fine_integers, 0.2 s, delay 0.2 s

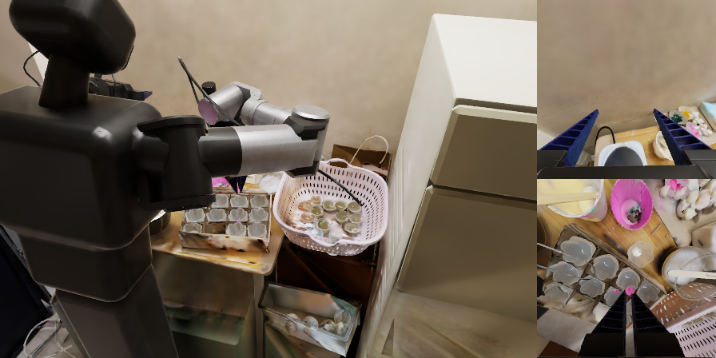R 341 -186 97, 6 1 -100, 77 -64 4, 11. L 535 212 269, 94 -17 -30, -17 -99 2, 103. Camera -495 -507 840, 76 21 -62, 26 -96 0
34057,-18560,9692,28293,13214,920,1096,53488,21158,26947,24308,-1852,17879,10340

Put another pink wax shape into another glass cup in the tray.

34217,-18543,5393,28288,13223,866,45,53488,21158,26947,24308,-1852,17879,10280
